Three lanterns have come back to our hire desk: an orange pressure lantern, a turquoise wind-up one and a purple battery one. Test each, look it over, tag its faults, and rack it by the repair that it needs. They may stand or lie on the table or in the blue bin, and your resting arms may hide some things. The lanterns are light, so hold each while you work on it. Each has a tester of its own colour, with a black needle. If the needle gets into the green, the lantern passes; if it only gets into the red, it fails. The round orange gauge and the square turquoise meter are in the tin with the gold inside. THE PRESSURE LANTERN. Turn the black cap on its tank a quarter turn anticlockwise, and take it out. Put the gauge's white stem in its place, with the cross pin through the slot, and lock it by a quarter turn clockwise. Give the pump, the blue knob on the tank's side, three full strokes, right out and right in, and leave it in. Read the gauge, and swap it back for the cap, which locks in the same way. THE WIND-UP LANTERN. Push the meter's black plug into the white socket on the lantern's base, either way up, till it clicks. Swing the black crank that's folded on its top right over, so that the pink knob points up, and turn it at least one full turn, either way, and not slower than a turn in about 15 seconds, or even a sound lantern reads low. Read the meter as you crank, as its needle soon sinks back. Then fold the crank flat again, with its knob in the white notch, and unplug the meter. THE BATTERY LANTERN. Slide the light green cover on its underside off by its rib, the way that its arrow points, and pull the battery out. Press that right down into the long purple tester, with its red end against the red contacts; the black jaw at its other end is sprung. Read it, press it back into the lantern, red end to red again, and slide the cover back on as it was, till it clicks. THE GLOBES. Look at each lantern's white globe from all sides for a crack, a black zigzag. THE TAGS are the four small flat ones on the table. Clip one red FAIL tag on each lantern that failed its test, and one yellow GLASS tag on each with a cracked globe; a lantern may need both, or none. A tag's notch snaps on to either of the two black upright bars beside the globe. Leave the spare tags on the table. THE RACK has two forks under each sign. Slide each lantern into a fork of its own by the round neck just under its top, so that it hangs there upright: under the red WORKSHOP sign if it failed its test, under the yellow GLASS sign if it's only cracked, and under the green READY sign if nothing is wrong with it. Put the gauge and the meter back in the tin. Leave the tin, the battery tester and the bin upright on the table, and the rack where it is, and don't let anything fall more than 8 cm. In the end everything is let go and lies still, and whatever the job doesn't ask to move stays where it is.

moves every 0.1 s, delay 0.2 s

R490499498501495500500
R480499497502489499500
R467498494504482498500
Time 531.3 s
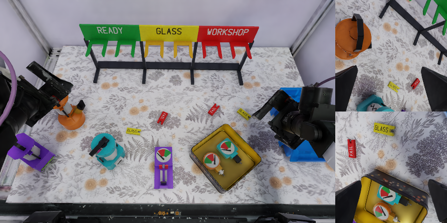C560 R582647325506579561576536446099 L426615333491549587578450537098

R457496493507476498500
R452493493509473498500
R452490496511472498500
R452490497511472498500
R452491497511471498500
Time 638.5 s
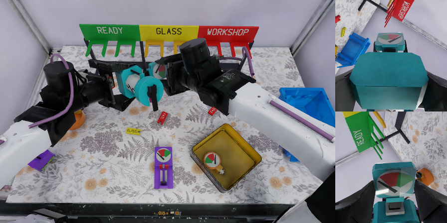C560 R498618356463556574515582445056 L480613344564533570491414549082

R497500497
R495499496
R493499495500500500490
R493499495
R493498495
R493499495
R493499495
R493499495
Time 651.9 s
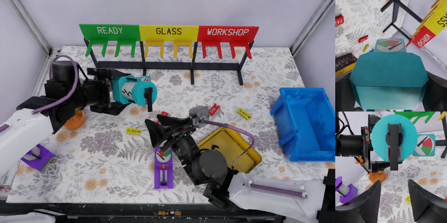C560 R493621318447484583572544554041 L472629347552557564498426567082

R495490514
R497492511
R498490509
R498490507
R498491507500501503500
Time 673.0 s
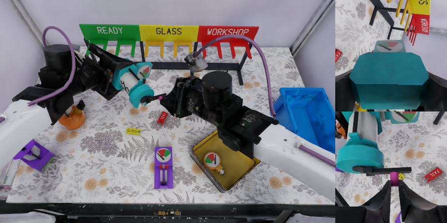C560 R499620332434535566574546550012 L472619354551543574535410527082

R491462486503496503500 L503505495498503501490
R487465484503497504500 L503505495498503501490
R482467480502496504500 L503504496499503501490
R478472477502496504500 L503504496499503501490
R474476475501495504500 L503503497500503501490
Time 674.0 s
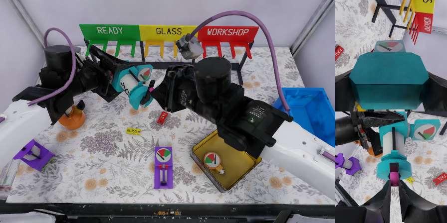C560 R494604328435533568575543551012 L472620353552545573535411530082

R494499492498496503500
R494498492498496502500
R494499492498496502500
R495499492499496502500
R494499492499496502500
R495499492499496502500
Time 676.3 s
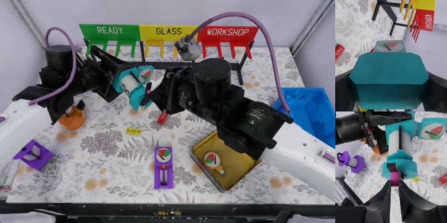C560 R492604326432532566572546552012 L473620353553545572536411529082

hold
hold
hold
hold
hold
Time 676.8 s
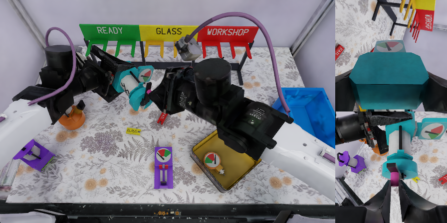C560 R492604326432532566572546552012 L473620353553545572536411529082

hold
hold
hold
hold
hold
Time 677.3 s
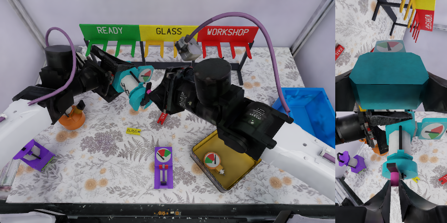C560 R492604326432532566572546552012 L473620353553545572536411529082

hold
hold
hold
hold
hold
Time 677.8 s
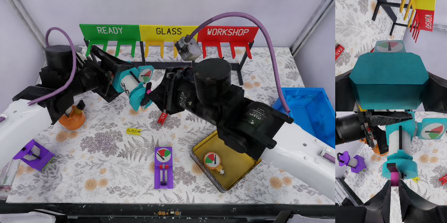C560 R492604326432532566572546552012 L473620353553545572536411529082

hold
hold
hold
hold
hold
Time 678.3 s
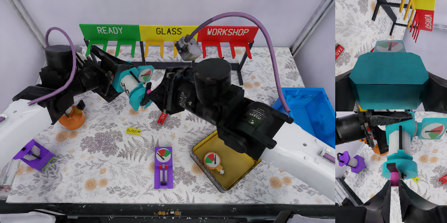C560 R492604326432532566572546552012 L473620353553545572536411529082

hold
hold
hold
hold
hold
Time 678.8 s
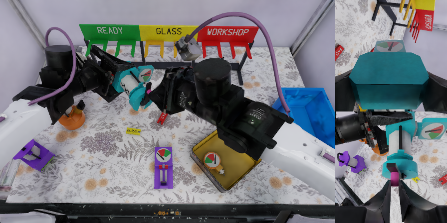C560 R492603326432532566572545552012 L473620353553545572536411529082

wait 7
R505502506499502500500
R509503510498504499500
R509503511498504499500
R507503509498503499500
R507503508498503500500
R506503507498503499500
R506503507498503499500
R506503507498503499522
R506503507498503499522
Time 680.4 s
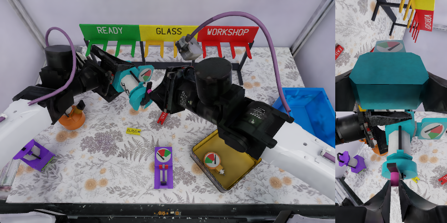C560 R493603326432532566572546552012 L473620353553545572536411529082

R505503506498503499518
R502503503 L494501503
R500503500 L492502504500497501490
R499502500 L492502504500497501490
R499503499 L493502504500497501490
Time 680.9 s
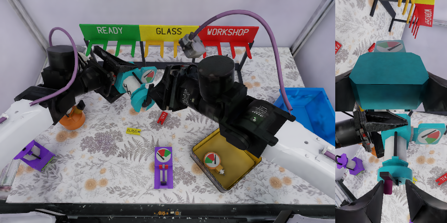C560 R494603328433532567573546551033 L475620352556544570536411528082

R499504499496499497500 L496498504505500504490
R499505499494497496500 L498494505509503507490
R499505499492496495500 L500491505513505509490
R498505496491494495500 L501488505515507510490
R500507495492494495500 L502486506515506509490
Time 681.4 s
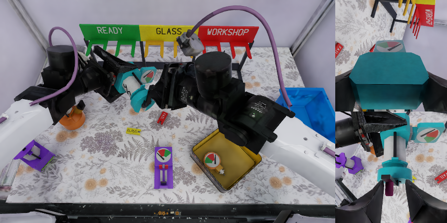C560 R494603328434536566574545549033 L475620352555544570539411525082

R499506495491493494500 L502486506512504506490
R498506497490492494500 L502487506509503503490
R497504500490492493500 L501490505507502502490
R499506498492493495500 L501491504506501501490
R500509493494494495500 L501491504505501500490
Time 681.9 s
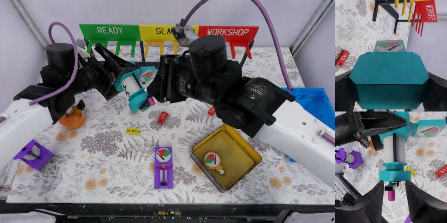C560 R493602330434544561575546548033 L475619352556542571547413515082

R501509490496494497500 L501491504504501500490
R500505492498495498500 L501492503504500500490
R499503493499495499500 L501493503
R499503494499495499500 L501495502
R499503494499496499500 L501496501
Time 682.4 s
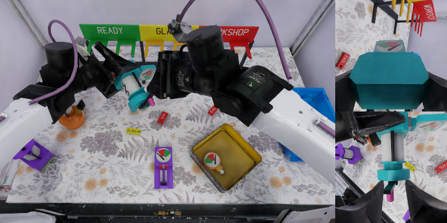C560 R493603331434549557575546547033 L475618353556541572548413511082

R500503496499497499500 L500497501
R500502496 L501498500
R500502498
hold
R500498502
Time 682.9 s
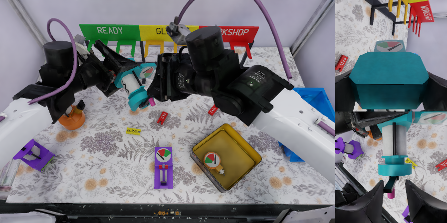C560 R493604329432551553574546549033 L475616354556539573548413509082

R500498502 L500502499
R500498502 L500502499
R500498502 L500502499
R500498502 L500502499
R500498502 L500502499
R500498502 L500502499
R499498502 L500502499
R499498501 L500502499
L500502498
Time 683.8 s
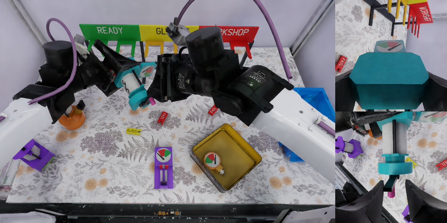C560 R493604329432551553574546550033 L475616354556538574547412510082

L500502498
L500502499
L500502499
hold
hold
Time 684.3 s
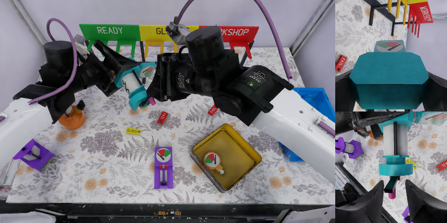C560 R493604329432551553573546550033 L475616354556539573547413510082

R501500500501501500500
R502500500502501501500
R502500500502501501474
R503502499501501500474
R503501497500501500481
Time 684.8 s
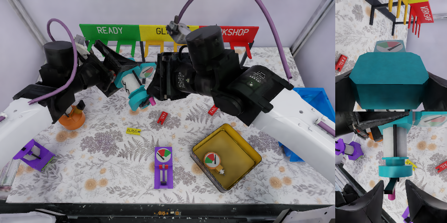C560 R493604330432550554574546550029 L475617354556539573548413510082

R503501497500501500495
R504501498
R504501498
R506498496505504503490 L498504498494497496490
R508495495511507507490 L495508498489494492490
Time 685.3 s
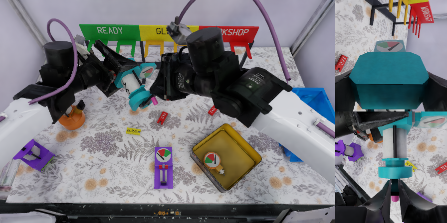C560 R493604330432549555573546550012 L475617354556539573548413510082

R510492494516511510490 L494513497483491488490
R509491496518512511490 L492515496480488485490
R507492498518512512490 L492518495478487485490
R504494499518512512490 L491521494477486484490
R502496500518512512490 L491523492476486484490
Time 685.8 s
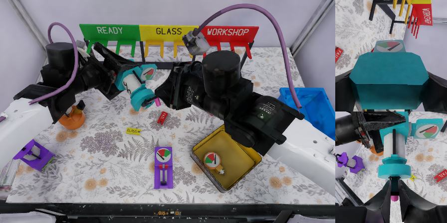C560 R497601327434532568574546550012 L475618353555543572540411523082

R500497501518512513490 L491523491475485483490
R499497502519512513490 L492521490475485483490
R498496503520512513490 L493518489476485482490
R497497503520512513490 L495516488476485482490
R497498502520512513490 L496515487476485482490
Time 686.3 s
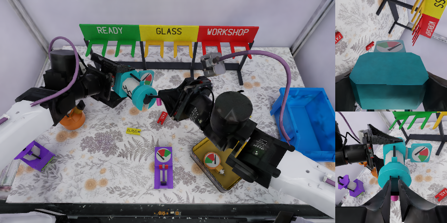C560 R499600326443504582573547549012 L473624351552553567521416549082

R495498502515508509490 L496510489482488486490
R494499502510505505490 L496506491488492490490
R494499501505501500490 L497503493493495494490
R493501500503500499490 L497502494496497496490
R493503499502499498525 L497504493496498497490
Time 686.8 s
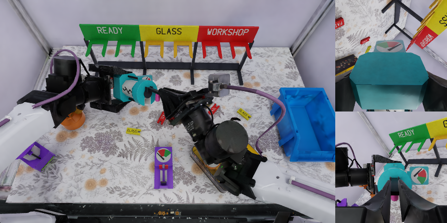C560 R500599326455482587574547548012 L473628349551558563502426567082

R493504499501499498525 L497504494497498498490
R493505499500498498522 L497505494497499498490
R494507500500498497500 L498504496
R496506500 L499502497
R498504500 L500501498
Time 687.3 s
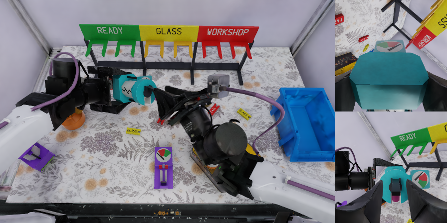C560 R499599326455479587574547549035 L473628347551559563499427569082

R498501499
R498503497496497497500 L500498501503503502490
R498506495493495495500 L499496503507504505490
R499508493490494494500 L499494505510506507490
R500503492489493494500 L499492507512507508490
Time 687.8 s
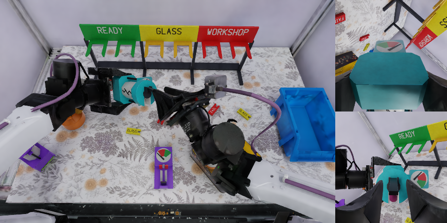C560 R498601326454482587575545549035 L473629347552559562499428569082

R501501490487491494500 L500488510516509511490
R499502488484490493500 L501483513520510512490
R498508488481489491500 L502478516524512514490
R498513488479489489500 L503474518526513514490
R498518488478488488500 L504471519528513515490
